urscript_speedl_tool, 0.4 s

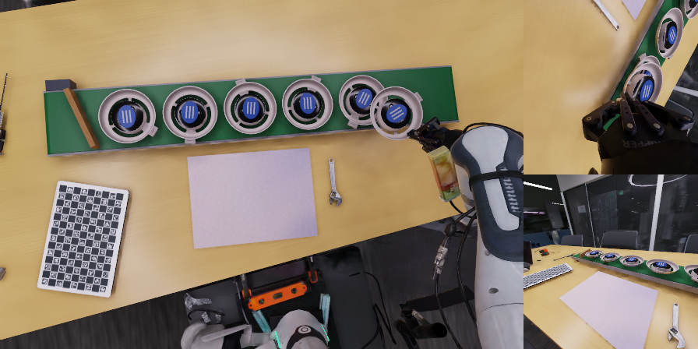R 483 746 155, -26 89 38, -54 -45 71, 5. Camera 893, 9 99 6, 100 -9 0

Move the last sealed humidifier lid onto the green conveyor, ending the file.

speedl(in_tool([-0.152, -0.025, 0.037, 0.01, -0.20, 0.38]), a=5)
rq_move(255)
